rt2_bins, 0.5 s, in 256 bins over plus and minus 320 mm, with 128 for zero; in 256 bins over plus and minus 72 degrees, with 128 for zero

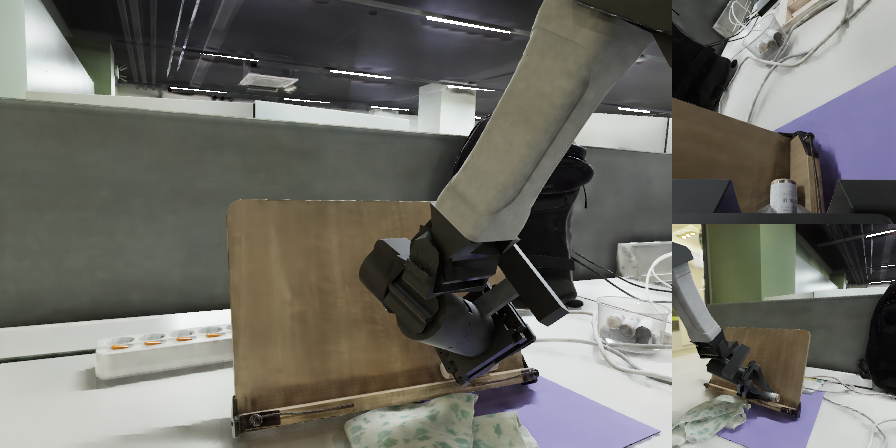R 418 -72 52, 29 -88 -39, -79 0 -61, 20. Camera -9 322 281, 91 -41 -10, -40 -91 3

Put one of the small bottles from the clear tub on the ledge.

0 128 128 129 128 127 128 151
